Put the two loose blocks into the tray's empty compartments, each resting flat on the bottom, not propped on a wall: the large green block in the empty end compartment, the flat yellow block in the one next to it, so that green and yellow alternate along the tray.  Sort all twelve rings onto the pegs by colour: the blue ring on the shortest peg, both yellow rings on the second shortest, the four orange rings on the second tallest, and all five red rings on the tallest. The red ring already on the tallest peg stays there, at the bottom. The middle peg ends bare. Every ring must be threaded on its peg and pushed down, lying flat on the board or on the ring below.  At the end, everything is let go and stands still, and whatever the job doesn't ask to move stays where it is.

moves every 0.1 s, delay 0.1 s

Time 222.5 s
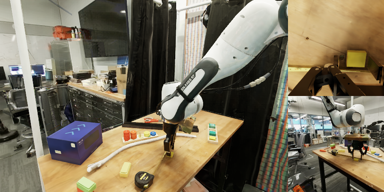C514 R528610408502600502457502410050e586474332

R498503495
R498502495
R498502495
R498502495
R498501496499500501471
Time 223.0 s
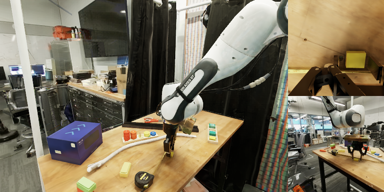C514 R528610407500600501455501411050e586474332

R499500497499499500471
R499499498499499500474
R499499499500499500484
R500499499500499500491
R500499499500500500491
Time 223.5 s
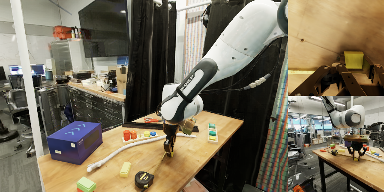C514 R527610407500600500455500411030e587474332

R500499500500500500491
hold
R501477500
R502455501
R509445505499505500490
R517443509499509499490
R529457517500515498490
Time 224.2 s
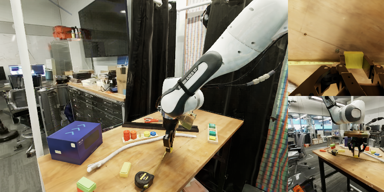C514 R526600407497600500454498411030e591473329

R538472523500519497490
R545486527500522496490
R548494528499524495490
R548497529499525495490
R548497529499526495490
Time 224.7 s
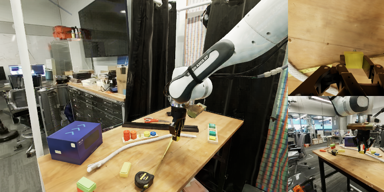C514 R539593416496600500433497426030e597471326

R547496529499526495490
R547496530499526495490
R547496531499526496490
R547497532499526495490
R546498532498526495490
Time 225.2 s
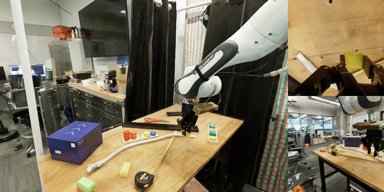C514 R555593425496600501413497451030e600471328

R546499532498527495490
R545500533498527495490
R545500533498527496490
R545500533497526496490
R544500532497527497490
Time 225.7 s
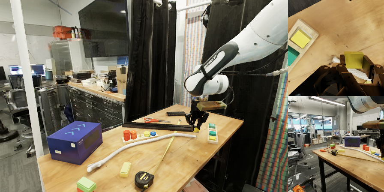C514 R570593435497600502402498480030e600472331

R543500532497527497490
R542500532497527497490
R542500531497527498490
R542500532497527498490
R542501531496527498490
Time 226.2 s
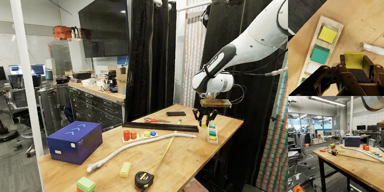C514 R585592446498600503401498512030e599474337

R542501531496527498490
R531501524496520498490
R527507521497515498490
R522511518497512498490
R521513516497510498490
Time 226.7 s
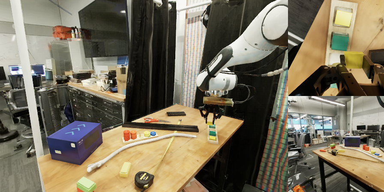C514 R596594453498600502406497533030e597476343

R519515515497508498490
R517514514498505498490
R514513513498504498490
R512511512499502498490
R511510512
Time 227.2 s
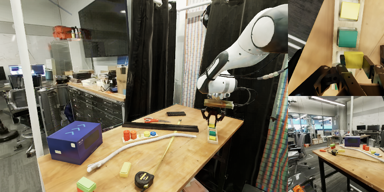C514 R600599455499600500408499539030e595479348

R511509512
R511509512
R511508512
R509506511
R508504510
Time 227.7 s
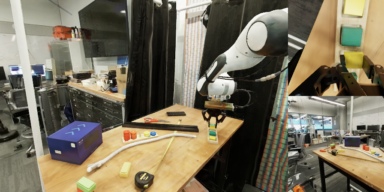C514 R602602456499600500408499539030e595480350

R506502509
R506501509
R505501509
R505501509
R505501507
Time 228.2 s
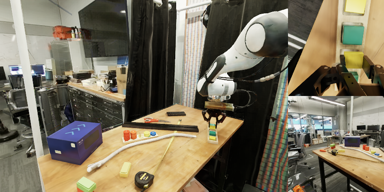C514 R603602457499600500408499539030e594481351

R503501505
R501501502
hold
hold
R499499498
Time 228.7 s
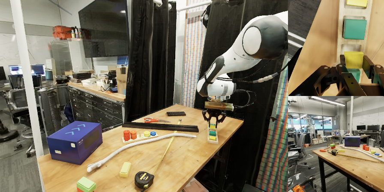C514 R604603459500600500408500539030e594482353

R500499498
R500499498
R500499498
R500499498
R499499498
R499499498
R499503498498501501490
R499506498
R500509498
R501511499497500501490
R501513499497500500490
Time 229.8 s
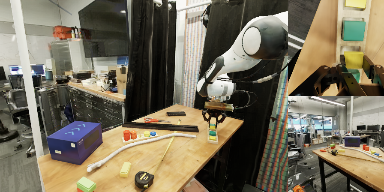C514 R603604458499600499408499540030e594482353

R501513500497500500490
R501511501
R501508502
R501505502
R501503502
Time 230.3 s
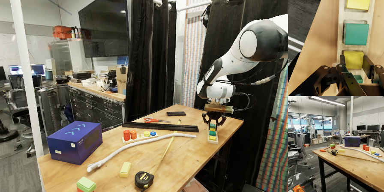C514 R603607458498600498409500540030e593483355

R501502502
R501501502
R501502502
R500501501
hold
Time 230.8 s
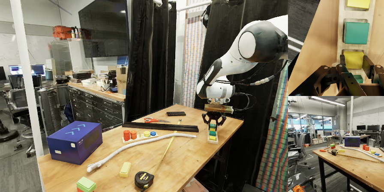C514 R603607458499600497408500540030e593484356

hold
hold
hold
hold
R500500499499500500520
R500500499499500500520
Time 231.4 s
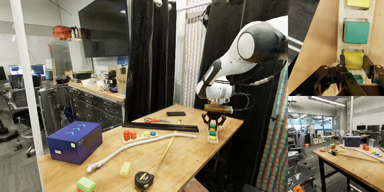C514 R603608458499600496408500540031e593484356

R500500500500500500520
R501500501500500500511
hold
hold
hold
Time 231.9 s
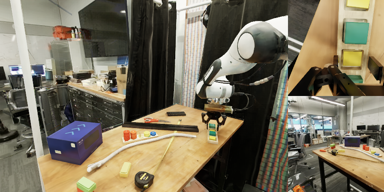C514 R603608459499600496408500540051e593484356

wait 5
R500496499
R500493499
R500473499
R500453499
R501438492
R503430484
R503433468501501498532
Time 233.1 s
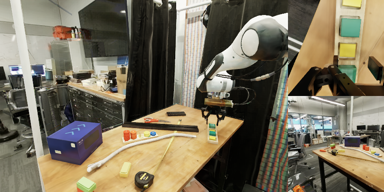C514 R603594460497600496408499539051e596481351

R502440455500501498532
R501461460500502498530
R500480467500502499520
R500495477500502498511
R501503484
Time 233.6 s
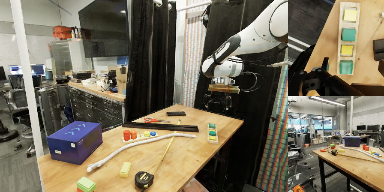C514 R603578452496600496408497539083e601475340

R501505488500501497500
R502504490500501497500
R501502492
R501499496
R501498499
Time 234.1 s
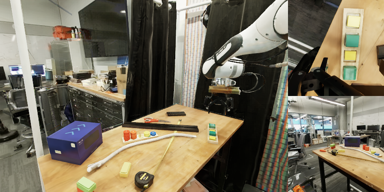C514 R603580448498600494408501540083e602474338

R501498502
R501500502
R500501502
R500502502
R500501502
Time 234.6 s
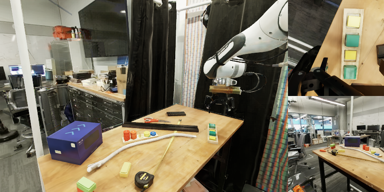C514 R603579448498600496409500540083e603473336

R500501502
R500501502
hold
hold
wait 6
R500499502
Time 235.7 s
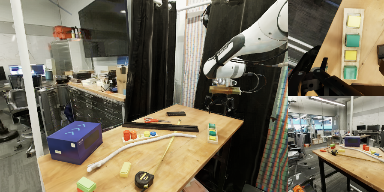C514 R604579448498600496409500540083e603473336

R500498502
R500499501
R500499501
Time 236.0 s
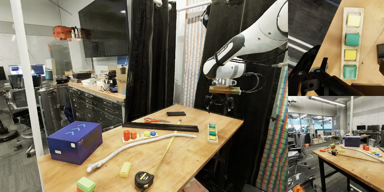C514 R604579448499600496409500540083e602473337

done
